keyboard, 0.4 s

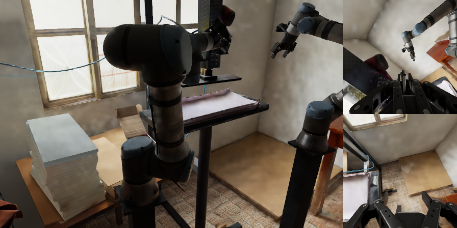R 642 263 1528, -18 90 40, 92 1 39, 88. L 253 117 1192, 65 0 76, 50 75 -43, 25. Camera 824, 0 38 92, 100 0 0

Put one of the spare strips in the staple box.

L> f1 x1
